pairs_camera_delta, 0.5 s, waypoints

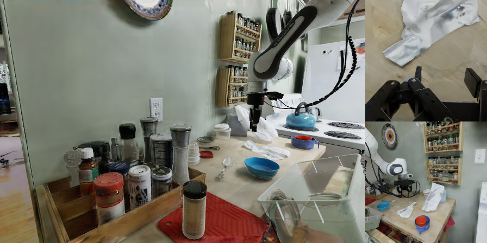R 335 35 840, -2 99 14, -23 14 -96, 61. Camera 307, 1 -98 -19

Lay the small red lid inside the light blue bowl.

position x=-91 y=+15 z=-13 rotation rx=+1.4 ry=-4.7 rz=-1.3 grip=+6
